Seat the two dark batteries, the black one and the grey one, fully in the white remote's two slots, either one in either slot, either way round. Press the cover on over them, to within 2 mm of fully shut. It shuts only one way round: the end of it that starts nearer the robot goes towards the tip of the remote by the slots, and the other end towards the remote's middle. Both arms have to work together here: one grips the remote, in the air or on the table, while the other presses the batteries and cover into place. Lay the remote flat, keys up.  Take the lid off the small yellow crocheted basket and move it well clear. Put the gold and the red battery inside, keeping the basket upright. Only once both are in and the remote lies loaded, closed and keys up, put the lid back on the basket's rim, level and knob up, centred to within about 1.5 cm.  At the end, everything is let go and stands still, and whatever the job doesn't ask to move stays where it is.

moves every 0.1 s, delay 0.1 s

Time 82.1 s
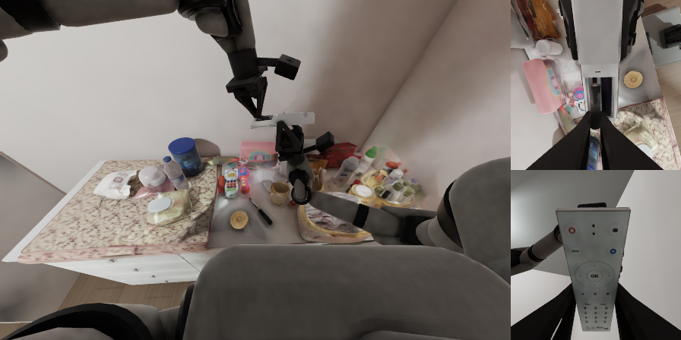C546 R516546340457410506527494596037e593583279 L502549345525597505469513406009e430501275

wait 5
L499497500499500497500
L499495500499500495500
L499493500498501493500
L498492499498501492500
L498493499499500495500
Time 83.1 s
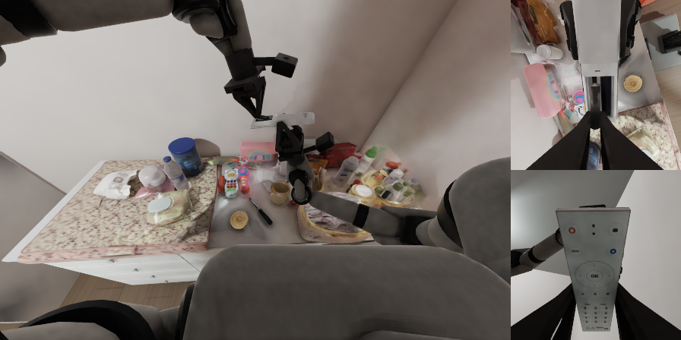C546 R516547340457410506527494596037e593583279 L502548345531595503469513406009e429502275

L498496500
L501496500
L501496500
L501496500
L501496500
L501497500
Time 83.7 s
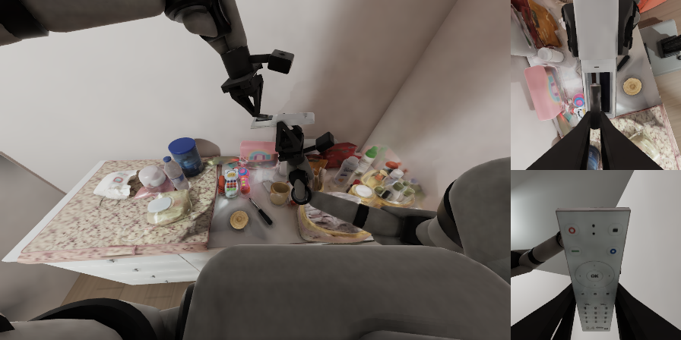C546 R516547340457410506527494596037e593583279 L502548345533594502469513406009e428502274

L501497500
L500498500
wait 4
L504498499499499499500
L507498499498497498500
L507500499498497495500
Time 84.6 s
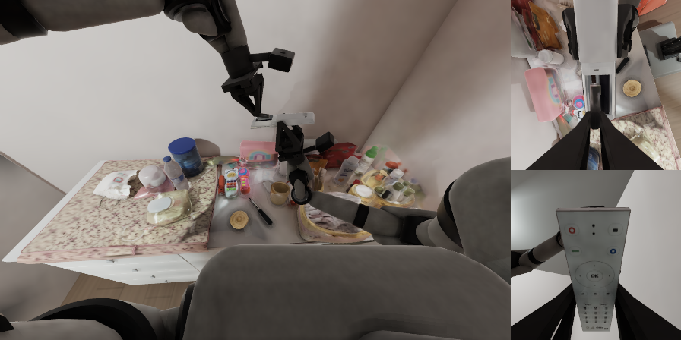C546 R516547340457410506527494596037e593583279 L502547345535594501470512405009e428502274

L505502499498498494500
L503502499498499496500
L500503499
hold
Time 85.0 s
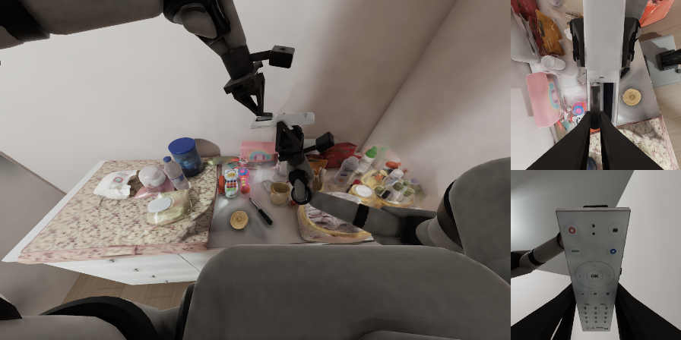C546 R516547340457410506527494596037e593583279 L504547345540592501474512404009e427503274

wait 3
L500501498
L500501497
L500502497
L500503498
L500503499
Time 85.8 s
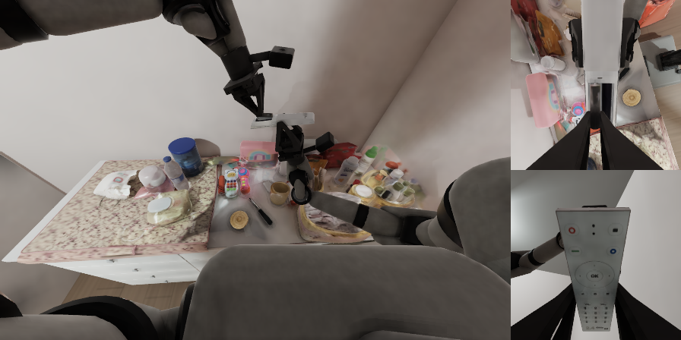C546 R516547340457410506527494596037e593583279 L504547345540591501474512404009e427503274

L501502499
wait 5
L500501498
L500502498
L500502498
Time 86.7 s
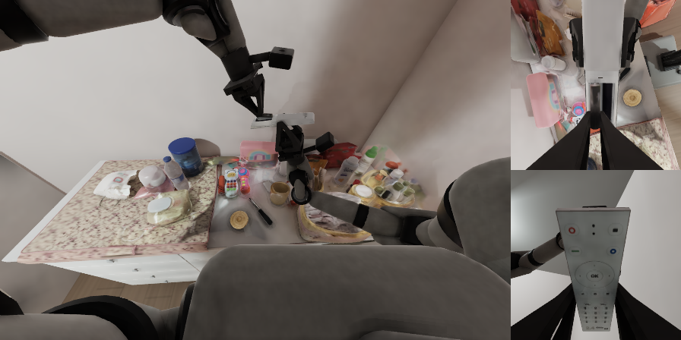C546 R516547340457410506527494596037e593583279 L504548344541591501474513404009e427503274

hold
L500499500500500500507
L500499500500500500507
L500499500500500500505
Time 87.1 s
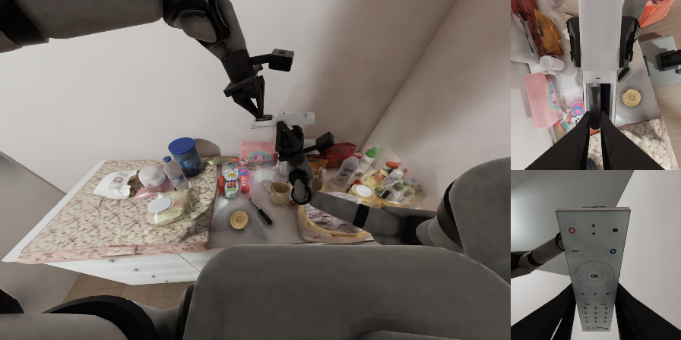C546 R516547340457410506527494596037e593583279 L504548344540591501474512404012e427504274

hold
hold
hold
L498494500
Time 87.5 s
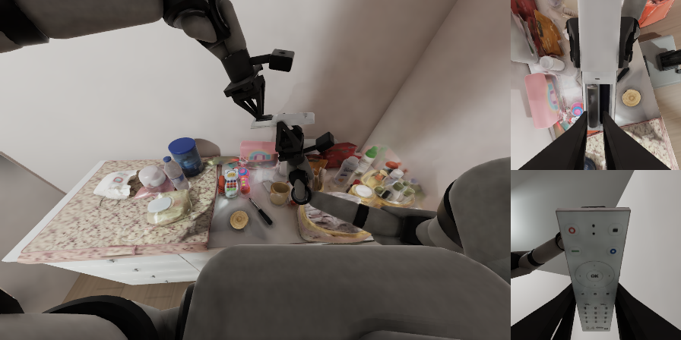C546 R516547340457410506527494596037e593583279 L504548344540591501474512404015e427504274

L497489500
L500489499504509505500
L501492499508517510500
L503493501510519512500
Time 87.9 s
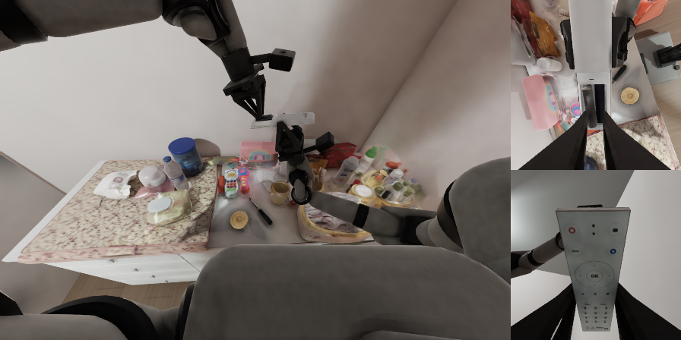C546 R516547340457410506527494596037e593583279 L504548343537593499467513407015e427503274

L506495499509518511500
L504496500506513508500
L502496500504509505500
L500497500502504503500
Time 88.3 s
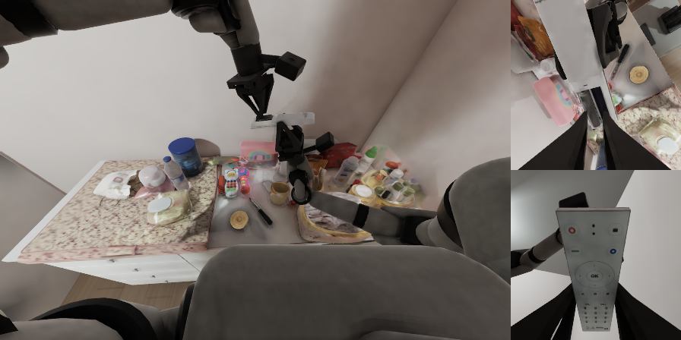C546 R516547340457410506527494596037e593583279 L505547343526597503446517417015e429503275

L499497501
L499497501
L499497501
L498497501
L498497501
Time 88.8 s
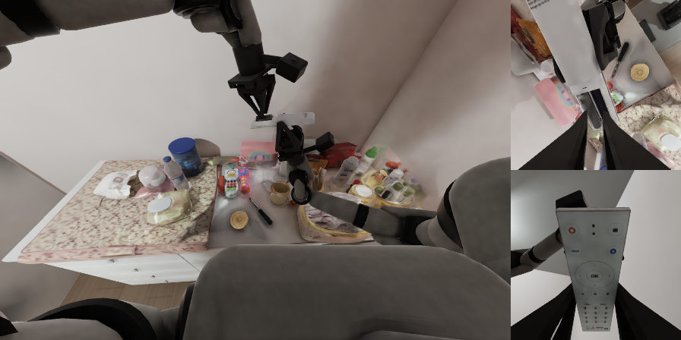C546 R516547340457410506527494596037e593583279 L505547343525597503444517419015e429502276

L499498501
L499498501
hold
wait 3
L500499500500500500484
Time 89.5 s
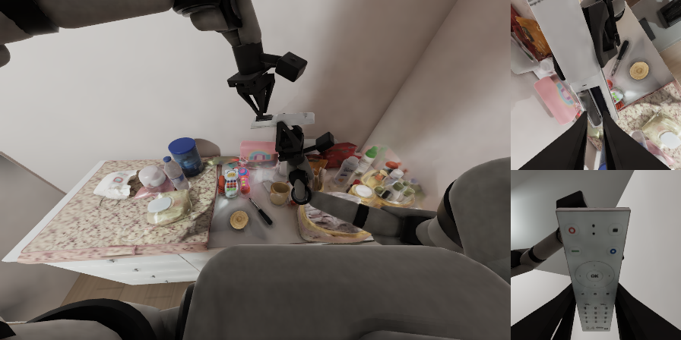C546 R516547340457410506527494596037e593583279 L505546343524597503444517419015e429502276

L500499500500500500484
L500499500500500500495
hold
hold
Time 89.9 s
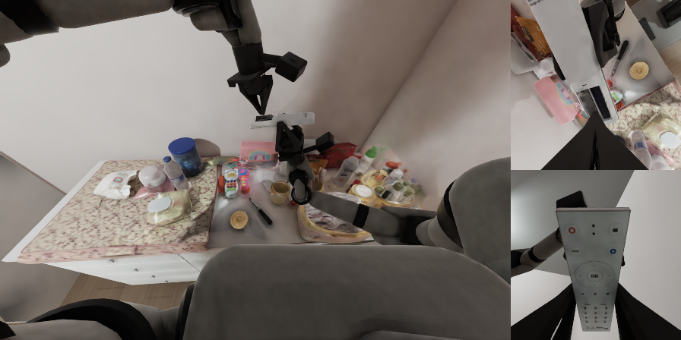C546 R516547340457410506527494596037e593583279 L505546343524597503444517419000e429502276

hold
L502503501
L504508501
L506510501
L506512501
L506512502
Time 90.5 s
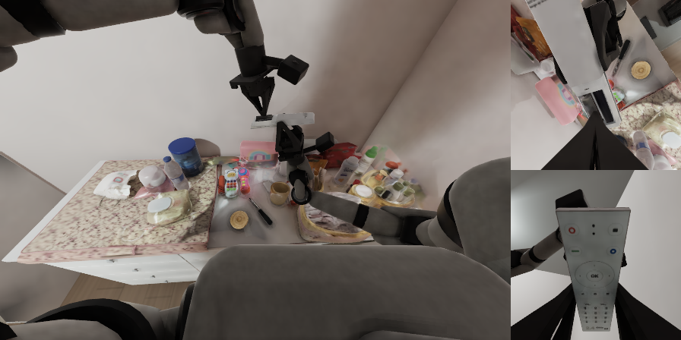C546 R516547340457410506527494596037e593583279 L506548344524597504443517419000e430502277

L507514501
R500498499 L506512500
R499496498 L504509498
R499495497 L504507497
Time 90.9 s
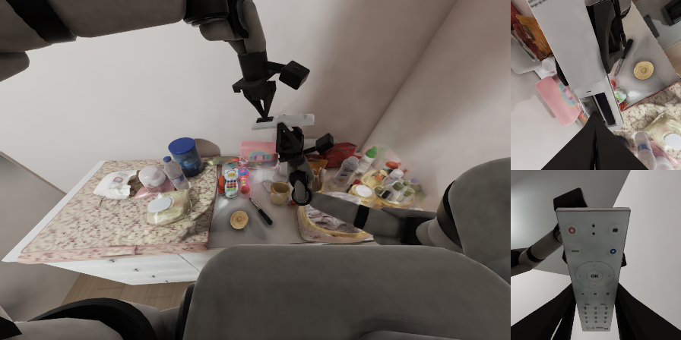C546 R517548341457410508528495596037e593584278 L507549345523597505444518419000e430503278

R499495497 L504507498
R499495498 L504507498
R499496498 L504507498
R499496498 L504507498
R499496497 L504507498
R499496498 L504507498
R499496498 L504507498
R499496498 L504507498
R499496498 L504507498
R499496498 L504507498
R499497497 L504507498
R499499500 L503507498
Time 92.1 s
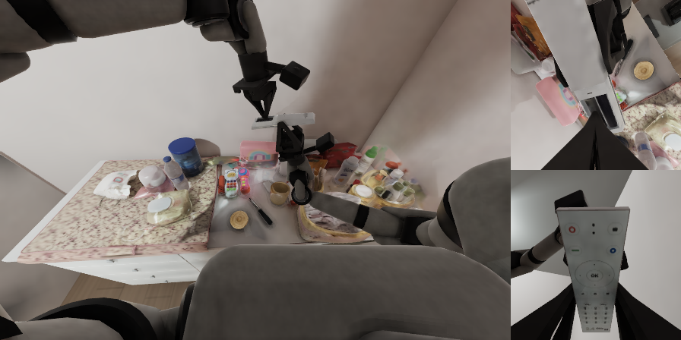C546 R517547340457410507527495596037e593583279 L507550345523597505444518419000e430503278

L503507498
L497494498
L491482499
L468484507
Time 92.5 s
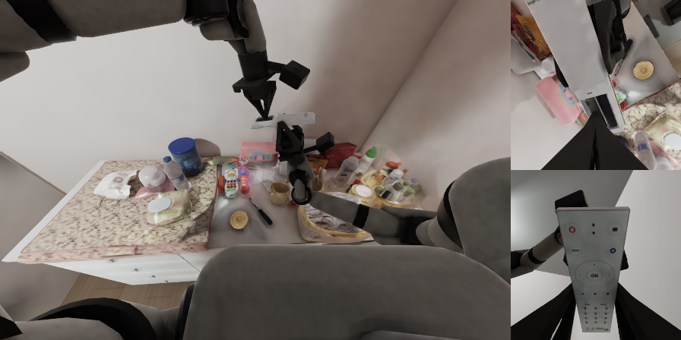C546 R517546340457410506527494596037e593583279 L507549344523597504443517419000e430503277

R502504503 L448491515
R503507505497501499490 L438506518499500499540
R503506505497501500490 L442519517498502500540
R502504504 L452536513497506501540
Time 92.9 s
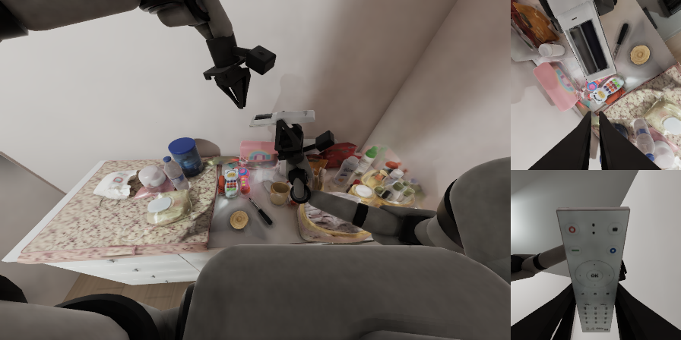C546 R516545339457410504526492596037e592583279 L489546350524597504441518421018e425505273

R502504504 L459548510496508502521
R501503503497497499490 L465556508495510502508
R501501501495493498490 L468557509496511502500
R501501500491485496490 L477557509496510502500
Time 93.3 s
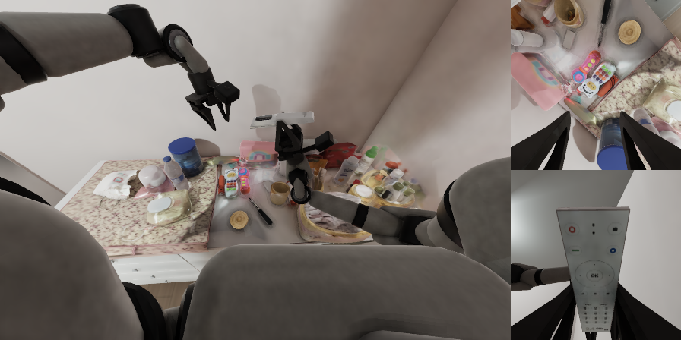C546 R516546340457410506524495597037e593583279 L473563355520598498431513428049e422512275

R501500499488479496490 L490554509496510501500
R501501499486475495490 L506550509496511500500e510522526
R501500499486474494490 L515548510497510500500e514522528
R501499499486473494490e520476494 L531546510498509500500
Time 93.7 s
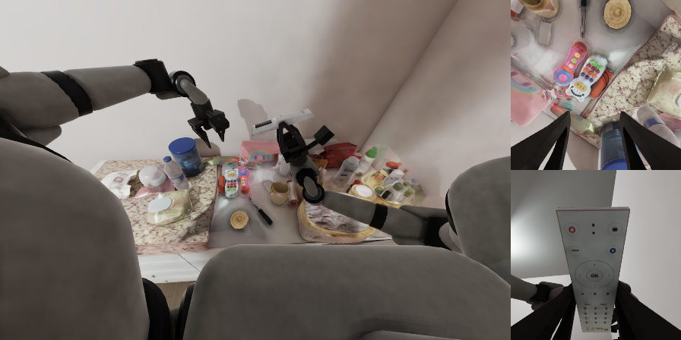C546 R516548340451413509499511599037e600578276 L467582359517598491423507436049e423521282

R502498500487474494490e517477496 L542543511498509499500
R503498500487474495490 L551542511498509499500
R502499499486474495490 L554542511498508500500
R502497500486474494490 L557542511498508499500
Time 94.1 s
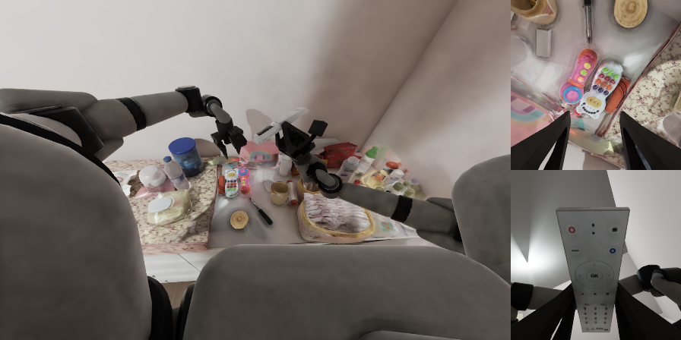C546 R516549340441419505459535584037e607568275 L481601364512598487415503447049e433532295

R503498502486474494490 L557541511497507499500e546526530
R503498503487474494490 L554541509497506500500e549524526
R502497502487474495490 L555539507498507499500
R501496502487475495490 L550538502499506498500
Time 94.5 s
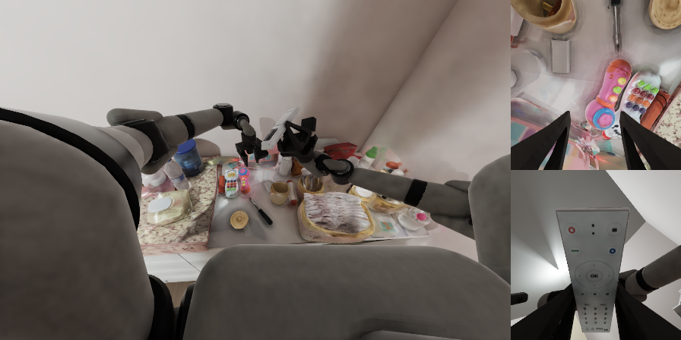C546 R517551340434425498436555554037e608560278 L500617369508598483412499453049e450543306

R499494501486474496490e489497516 L542539497499504498500
R500494501487475496490e486502518 L534536494499502498500
R499496501487476497490 L528534493
R498497500491482498490 L521525494
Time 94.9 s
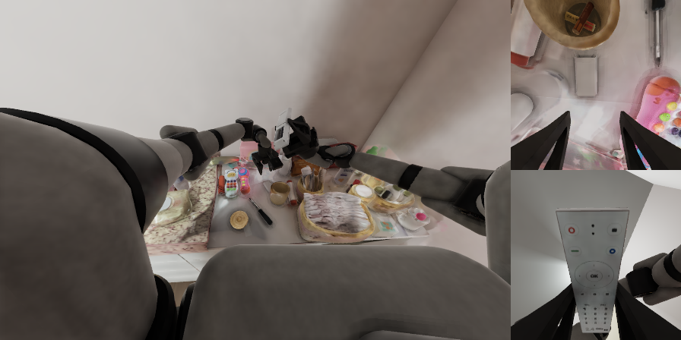C546 R517551340431428490428566521037e605558283 L513630369507598483409499458049e463551310

R497496500495488498490 L517517495e517505502
R498495500499494499490 L510507498e510500501
R498496500e497504502 L504502499
R499497499e499505500 L503498500
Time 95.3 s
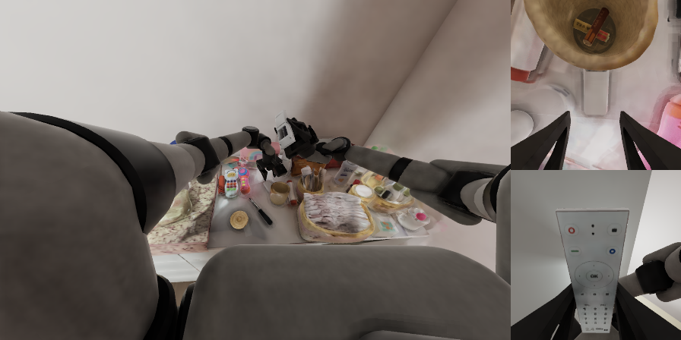C546 R517552340431429485428569500037e601558288 L518638368508598481410499457049e469554310

R498499499 L503499500
R497501497 L503499500
R497499497 L503499499
R498499498 L502499500
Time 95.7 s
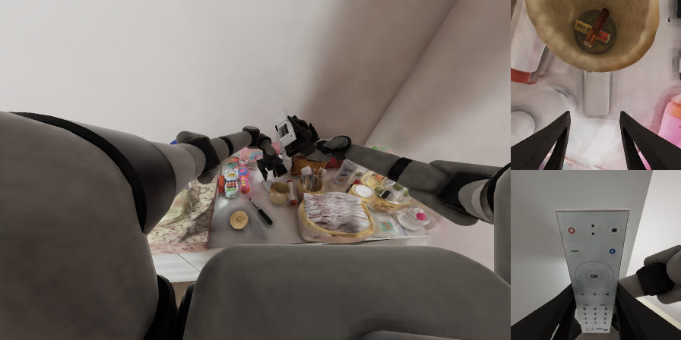C546 R518550341432429485428569501037e601559288 L519638368508598482410500457049e469554310

R499499499
hold
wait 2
L501510496
L501520494
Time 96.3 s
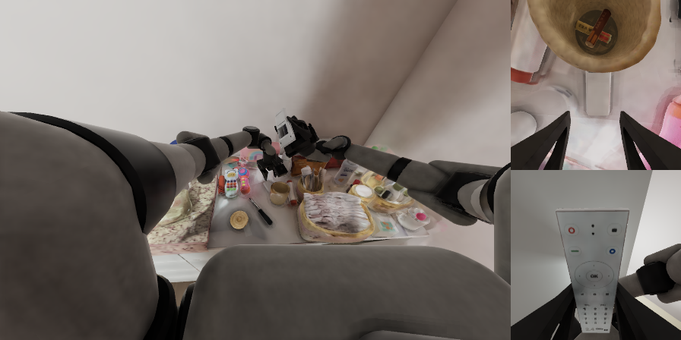C546 R517550341432429484428569501037e601559288 L519638368509598482409500457049e469554310

L500524492
L500525490
L501519494
L502514495
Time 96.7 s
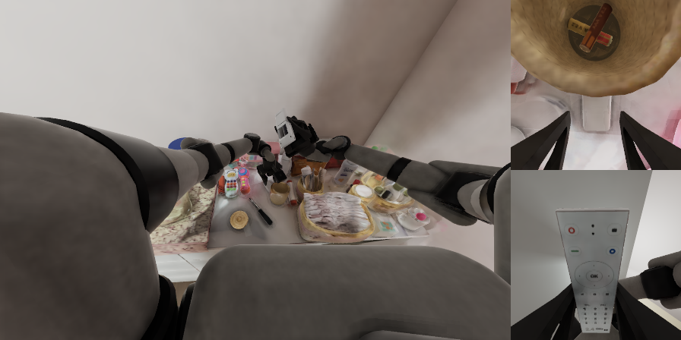C546 R517551341432429484428569501037e601559288 L519646366509598483409501457049e470558309

L503512495
L503513496
L501509497
L501504497
